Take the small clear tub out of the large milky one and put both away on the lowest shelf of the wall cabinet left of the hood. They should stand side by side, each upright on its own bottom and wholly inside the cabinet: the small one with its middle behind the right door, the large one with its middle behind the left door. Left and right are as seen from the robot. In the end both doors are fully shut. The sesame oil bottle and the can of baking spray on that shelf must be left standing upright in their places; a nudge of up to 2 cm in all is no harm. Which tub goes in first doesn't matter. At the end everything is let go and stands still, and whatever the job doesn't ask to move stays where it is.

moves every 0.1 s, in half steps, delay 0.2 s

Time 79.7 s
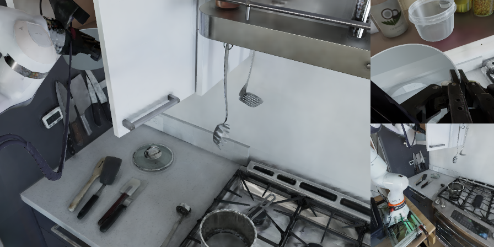C537 R444605485557548567567522429007e403590325

R489498603498486502494
R489502601498488502494
R487500599500486504494
R483500605500486504494
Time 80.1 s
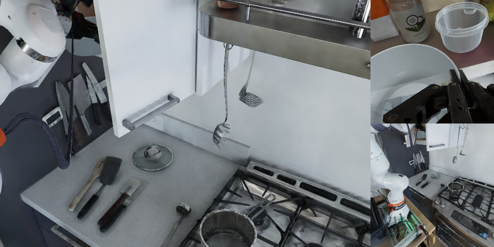C537 R443602500551548571572520434007e406589338

R488500585500488504494
R487502591500490502494
R485502595502488502494
R483502605502486502494
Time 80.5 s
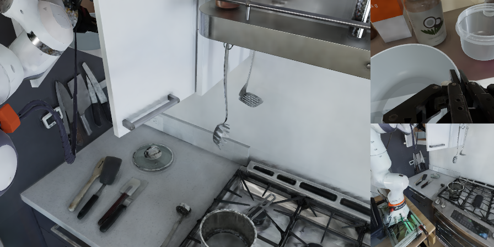C537 R442603512547549573576520438007e407589349

R487502587502488502494
R493502591502490502494
R497502596502490502494
R497502600502490502494
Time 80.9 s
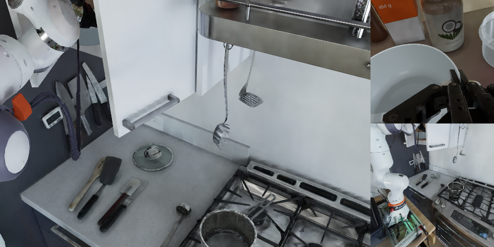C537 R440604523543549576579520442007e408591360

R508504606502492502494
R517506603502494502494
R523504593
R518500569
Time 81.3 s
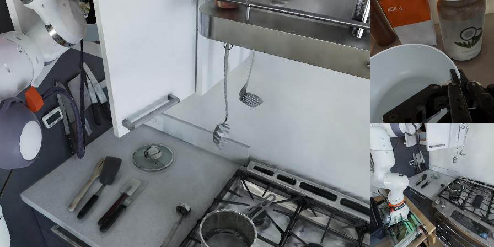C537 R441605535540550577581521445007e408595371

R515502557
R512502547
R510504542
R510506536
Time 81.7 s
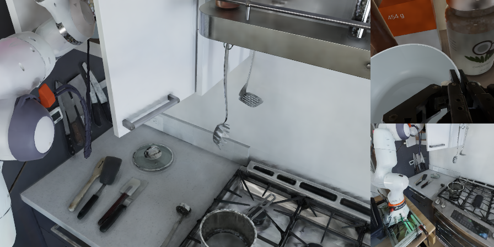C537 R444606545540549578581521445007e410600381

R508506532
R503506528
R499504522
R497510516
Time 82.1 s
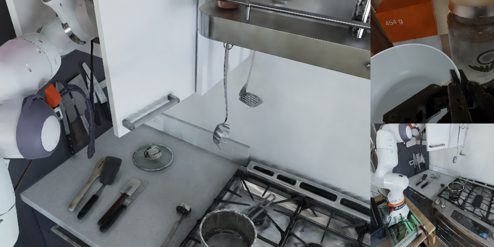C537 R447607549540549578581521446006e410603385

R495514512
R495518510
R494514508
R494508506
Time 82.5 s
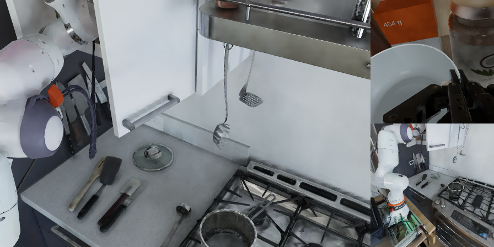C537 R447608551540548578581521445006e411605387

R492504506
R492504504
R492504504
R494502504
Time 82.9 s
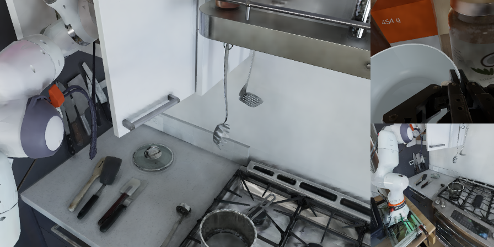C537 R447609551540549578581521445006e411605388

hold
hold
hold
hold
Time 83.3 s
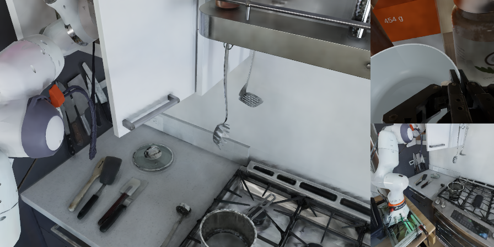C537 R447610552539549578581522446007e411605388

hold
R500500498500500500524
R500500498500500500524
R500500498500500500522
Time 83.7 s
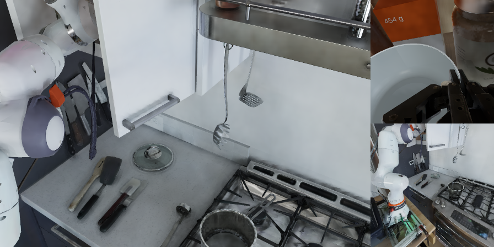C537 R447610552539549578581522446007e411605388

R500502498500500500513
hold
hold
hold
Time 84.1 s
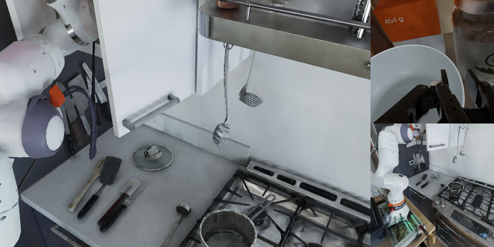C537 R447609552539549578581522446030e411605388

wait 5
R498484492
R495464486
R482452461
R471448437
R470460431
R469476411
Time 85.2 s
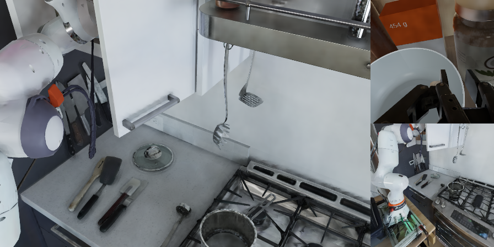C537 R445606551538548579582523447030e411604386

R471490397494502498500
R470500389494504498500
R476506381496504500500
R481510375498506502500
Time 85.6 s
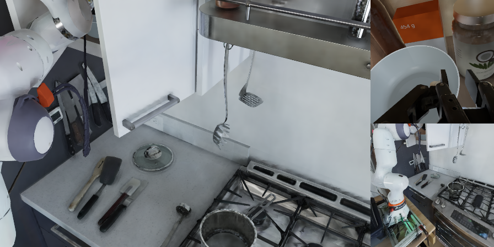C537 R441600542537548580583522448030e409598377

R487512374
R491512374
R491512374
R494512382
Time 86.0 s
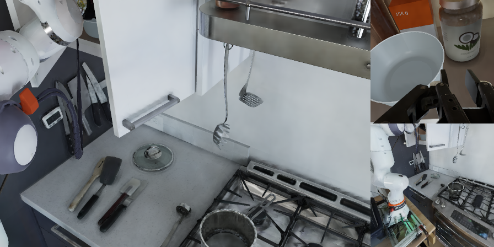C537 R439600528538549579583521447030e408592363

R497510406
R500510420
R502508432
R505506440
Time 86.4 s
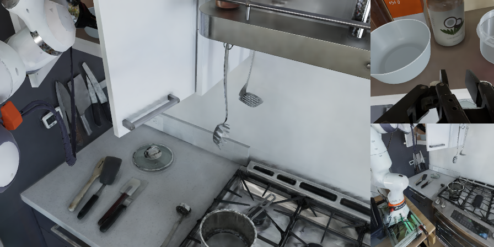C537 R437601514538550578582521447030e407589349

R505502448
R508500454
R510498461
R510498465
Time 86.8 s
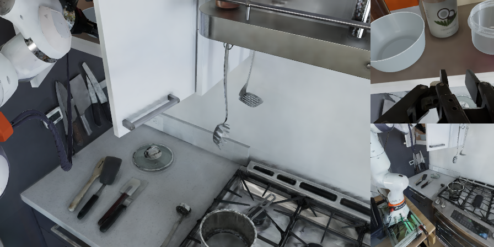C537 R436602506537550578583520447030e406589341

R510496469
R511496471
R513496473
R513494479
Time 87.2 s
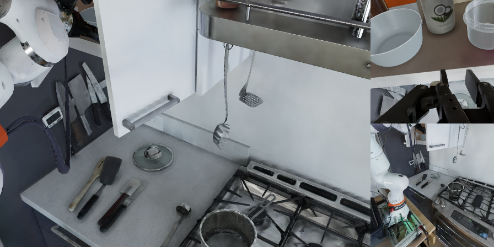C537 R435602502537550578583520447030e406589337

R513494485
R513494489
R514494491
R514492493
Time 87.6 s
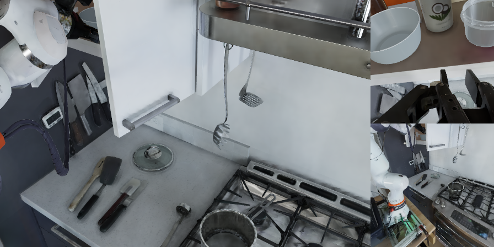C537 R435603500537550578583520447030e405589335

R510494493
R506496496
hold
hold
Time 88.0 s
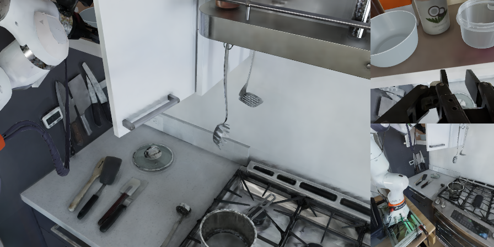C537 R437602500539549578581522446030e406589334

hold
hold
hold
hold
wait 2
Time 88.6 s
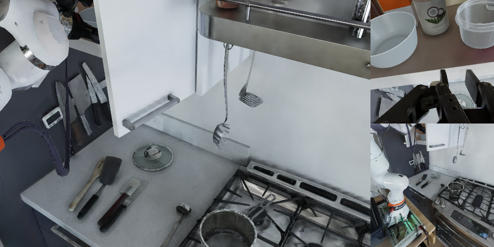C537 R437602499539549578581522446030e406589334

hold
R483504477498502506500
R465508452499506510500
R450512429497510516500
R456510430495510514500
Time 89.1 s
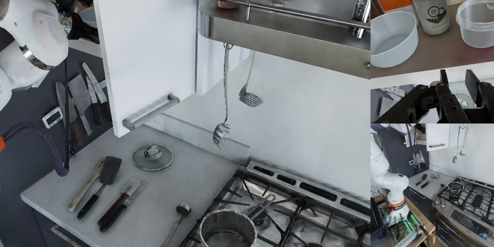C537 R436602499538549578581523446030e406589333

R450512423495510516500
R444516423497512518500
R436524419497512522500
R446522433497510518500
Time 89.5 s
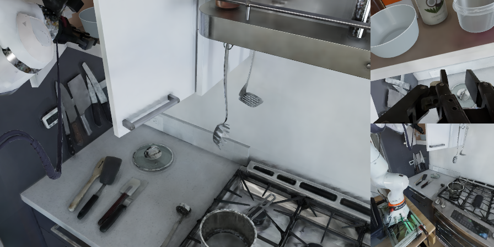C537 R429602490538551577577528443030e405590325

R441524435497510520491
R435526439499512522491
R423530440499514524493
R435526449499510518500
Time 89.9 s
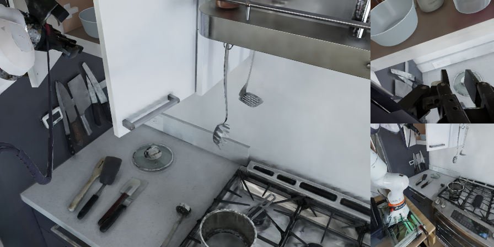C537 R421604482537554576571536440025e404592317

R430526456501510518490
R426528460501512520490
R416530460503514524493
R430526468501512520500
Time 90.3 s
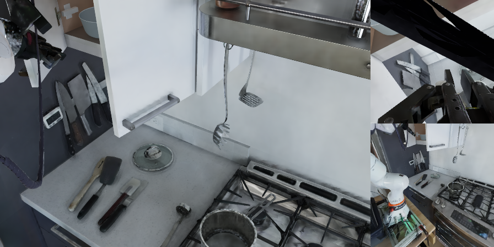C537 R411607475536555575565543437015e402594312

R427524474501510518492
R423524478503510518492
R413526483503512518493e466506492
R427522484501510514500e468504496
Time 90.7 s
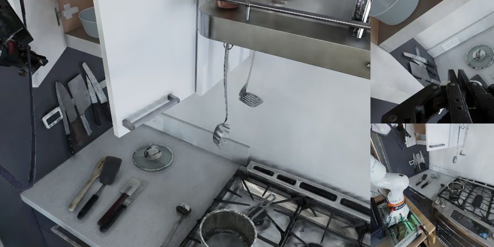C537 R399610472534556576558551436006e400595309

R430516494499508510500
R430510506498508508500
R421508516498508506498
R433504520498508506498
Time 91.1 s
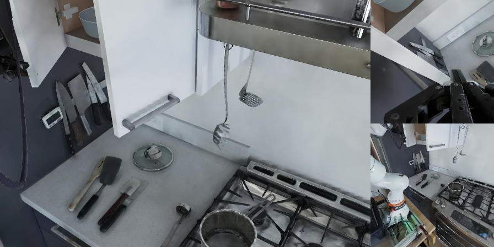C537 R386613470532556576553556436002e398595308

R442502545496506504498
R454500571496506502498
R457498588494504502498
R485498601496504502498
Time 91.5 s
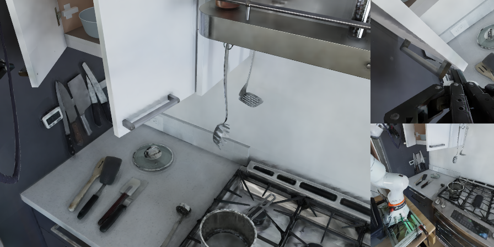C537 R376614472532556577550558436002e395595311

R514496605496504502498
R531494599498506504498
R554492575500504506498
R569492554502504508498
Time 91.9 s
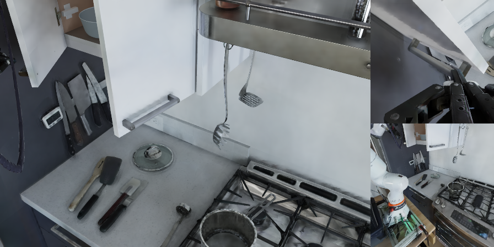C537 R375615483533557575549558435002e393592322

R556490533502502506498
R569490520505504510498
R577494516509506512498
R585498514509506516498
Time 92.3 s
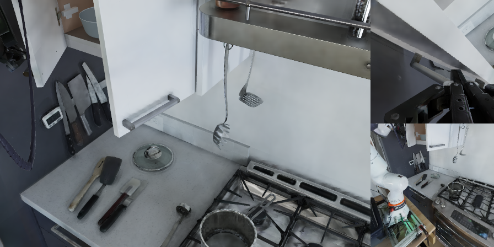C537 R383615490532557575545561435002e394590328

R593502513509508518498
R599502515509510520498
R593502515509510520498
R593502521511510519498
